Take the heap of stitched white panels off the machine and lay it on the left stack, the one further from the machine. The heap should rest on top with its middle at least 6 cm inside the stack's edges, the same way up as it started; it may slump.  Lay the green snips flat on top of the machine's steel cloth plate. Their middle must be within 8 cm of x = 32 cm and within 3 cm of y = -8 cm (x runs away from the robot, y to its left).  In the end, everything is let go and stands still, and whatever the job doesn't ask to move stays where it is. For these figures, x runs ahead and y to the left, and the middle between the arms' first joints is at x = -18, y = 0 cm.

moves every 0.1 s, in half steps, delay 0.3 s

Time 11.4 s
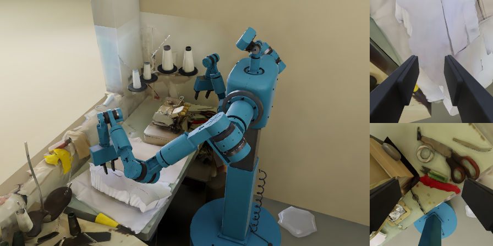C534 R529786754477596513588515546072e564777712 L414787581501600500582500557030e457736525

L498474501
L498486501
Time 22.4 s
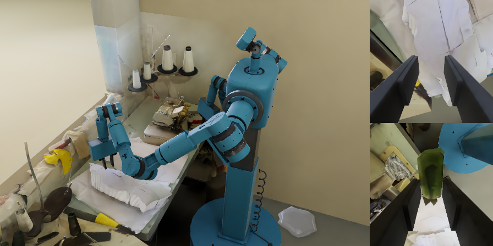C534 R530789673484599499551508415025e571779695 L414780581500600500582500557030e455732526

R445508491501544508490e478488509
R441510493499546509490e478486509
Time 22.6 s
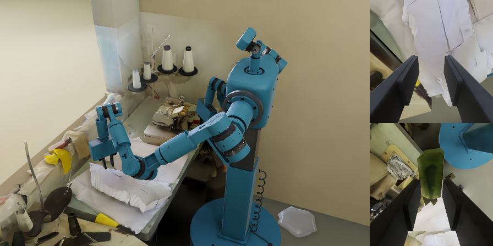C534 R526789672482598501539508408025e569778696 L414780581500600500582500557030e455732526

R438510496500548511490e478486509
R437510499501550513490e476484509
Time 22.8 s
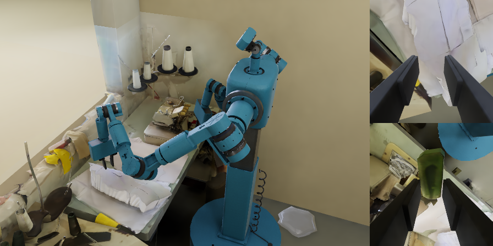C534 R520790671479598505522509403025e567776697 L414780581500600500582500557030e455732526

R438510501500548515490e478484509
R439510503498546516490e480486508
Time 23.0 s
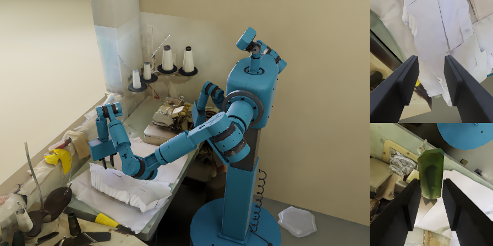C534 R514791670477597507508509401025e565775697 L414780581500600500582500557030e455732526

R442510506498542516490e480486508
R447508508500538515490e481486507
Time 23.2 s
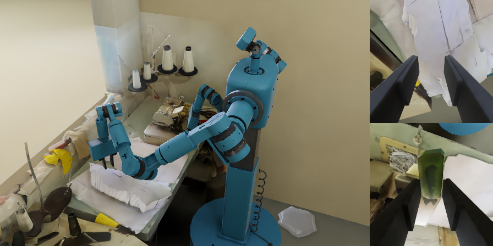C534 R506793670473595513483508402025e562773698 L414780581500600500582500557030e455732526

R454506507499534513490e483488505
R462504508498526511490e487490505
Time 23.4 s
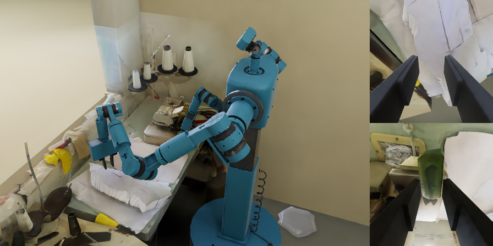C534 R499794670470594517466505406025e560772699 L414780581500600500582500557030e455732526

R472504506499518509490e491494504
R484502504500510504490e494496502
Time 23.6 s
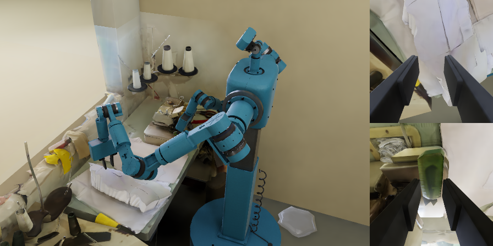C534 R495794671468593520455504411025e559771700 L414780581500600500582500557030e455732526

R496500501e498498501
hold
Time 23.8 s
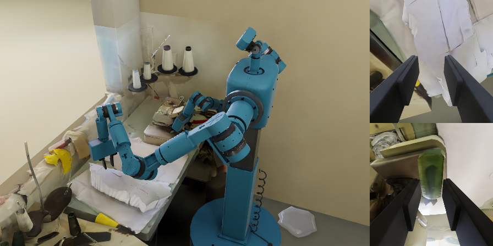C534 R491795672466591523446500416025e557770700 L414780581500600500582500557030e455732526

hold
hold
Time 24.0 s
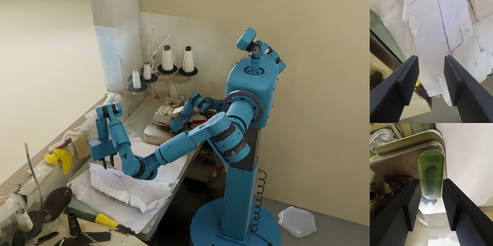C534 R490795672465591523445500416025e557769700 L414780581500600500582500557030e455732526

hold
R494512502e504504505
R484536508e510508513
R485540512e510510515
R495520509e506506509
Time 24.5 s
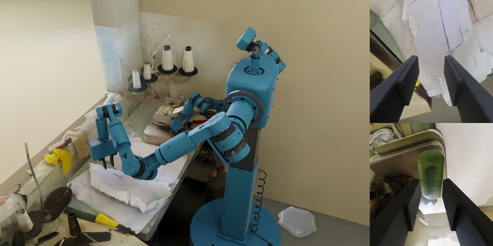C534 R490796672465591523445500416025e557770701 L414780581500600500582500557030e455732526

R501504502
hold
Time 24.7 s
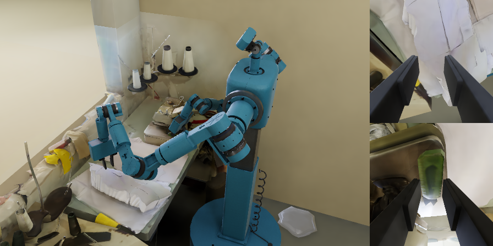C534 R488800673465591523445500417025e558770702 L414780581500600500582500557030e455732526

hold
hold
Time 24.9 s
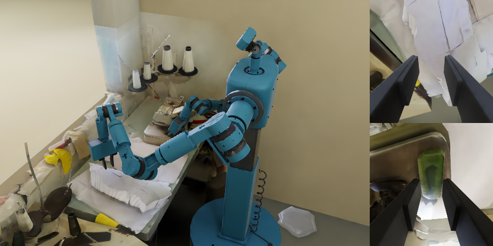C534 R488801674465591523445500417025e558771703 L414780581500600500582500557030e455732526

R500500500500500500514
R500500500500500500509
R500502500500500500505
hold
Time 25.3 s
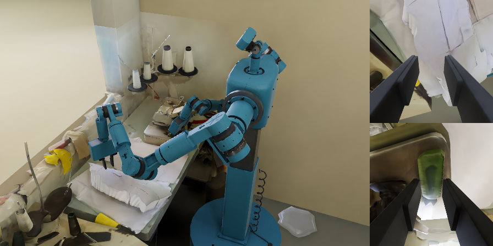C534 R488801674465591523445500417029e558771703 L414780581500600500582500557030e455732526

hold
hold
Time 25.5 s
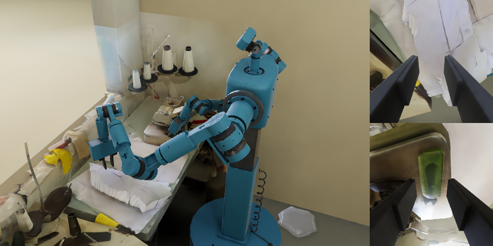C534 R488801674465591523445500417035e558771703 L414780581500600500582500557030e455732526

hold
R504488499
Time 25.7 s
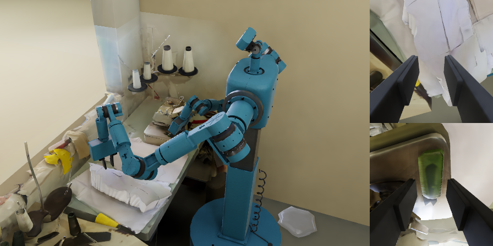C534 R488801674465591523445500417035e558771702 L414780581500600500582500557030e455732526

R509478494
R508476493
R508476493e476480516
R510474492e472478522
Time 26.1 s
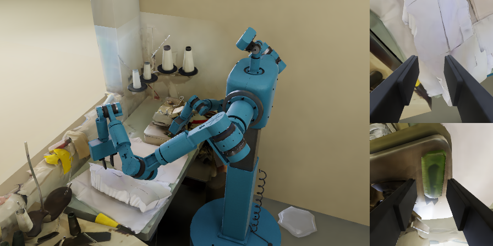C534 R489800674466591523445500417035e558770702 L414780581500600500582500557030e455732526

R506474498
R507476495
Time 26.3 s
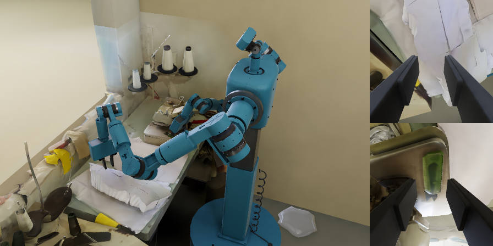C534 R490797673466591523445500417035e557769702 L414780581500600500582500557030e455732526

R508476493
R510476492e477478511
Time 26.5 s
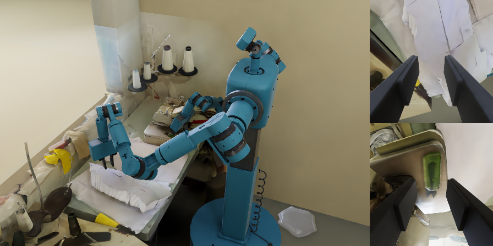C534 R491794672465591523445500417035e554767704 L414780581500600500582500557030e455732526

R510476492e472474517
R506474498
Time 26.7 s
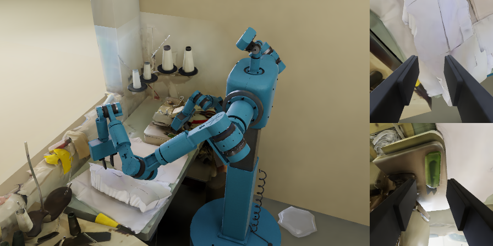C534 R492791672465591524445501417035e552766703 L414780581500600500582500557030e455732526

R507476495
R504486494
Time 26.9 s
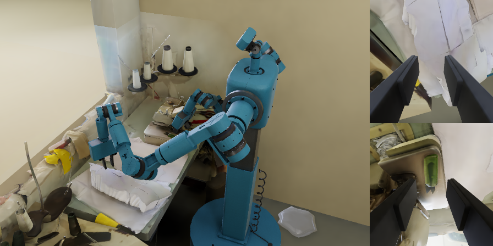C534 R493789670466591523445500417035e551764704 L414780581500600500582500557030e455732526

R501496497e492492507
Re493494509
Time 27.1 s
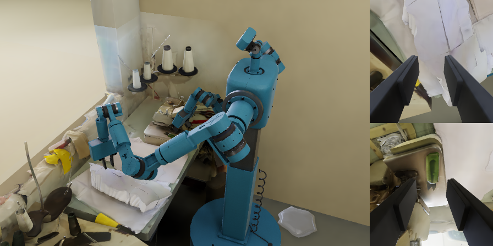C534 R494786670465591524445501417035e549762704 L414780581500600500582500557030e455732526

hold
hold
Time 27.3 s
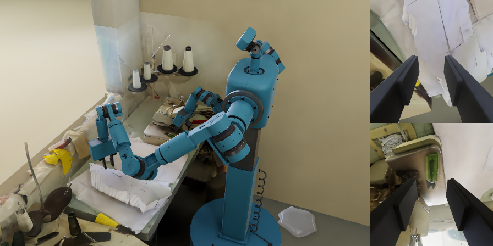C534 R494785669465591523445500417035e548762704 L414780581500600500582500557030e455732526

hold
hold
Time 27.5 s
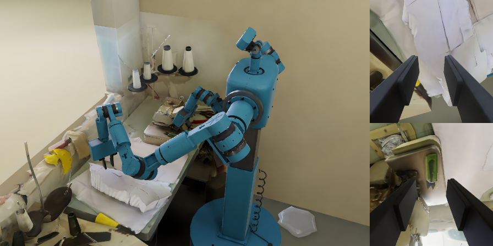C534 R494785670465591523445500417035e548761704 L414780581500600500582500557030e455732526

hold
hold
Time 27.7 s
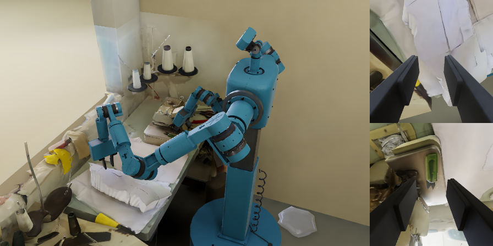C534 R494785670465591523445500417035e548761704 L414780581500600500582500557030e455732526

hold
hold
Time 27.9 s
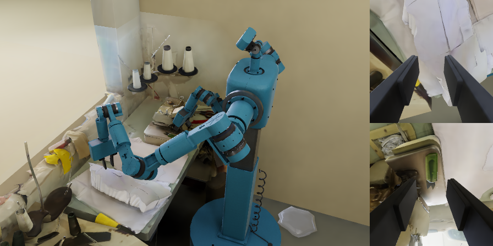C534 R494785670465591523445500417035e548761704 L414780581500600500582500557030e455732526

hold
hold
